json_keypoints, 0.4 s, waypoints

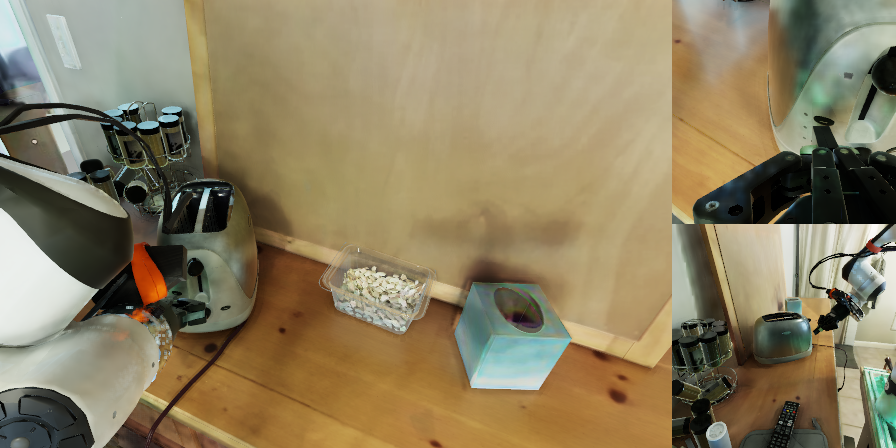R 332 -170 106, 66 49 -57, 60 -80 -1, 0. Camera 93 -550 549, 73 34 -59, 46 -89 5
{"arm": {"points": [252.9, -229.0, 174.1, 326.0, -161.9, 105.8, 337.9, -178.0, 105.7]}}

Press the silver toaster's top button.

{"arm": {"points": [267.2, -219.9, 174.4, 340.0, -152.8, 105.9, 352.0, -168.9, 105.8]}}
